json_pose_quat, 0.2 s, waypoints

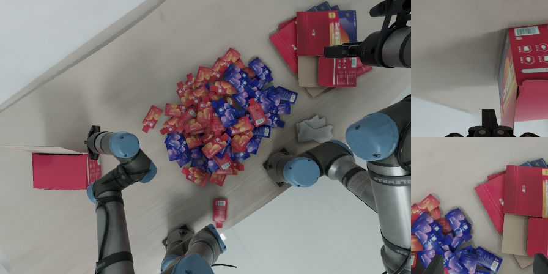R 294 -541 439, 40 -22 -89, -49 -87 0, 87. L 599 291 201, 47 57 -67, -78 63 -1, 1. Camera 302 -66 999, 4 -3 -100, -60 -80 0
{"right": {"position": [0.294, -0.541, 0.439], "rotation": [0.057, 0.941, -0.247, 0.226], "gripper": 0.087}, "left": {"position": [0.599, 0.291, 0.201], "rotation": [0.367, -0.394, 0.825, 0.172], "gripper": 0.001}}

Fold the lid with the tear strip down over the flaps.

{"right": {"rotation": [0.057, 0.940, -0.248, 0.225], "gripper": 0.088}, "left": {"position": [0.629, 0.340, 0.198], "rotation": [0.410, -0.385, 0.803, 0.196], "gripper": 0.000}}
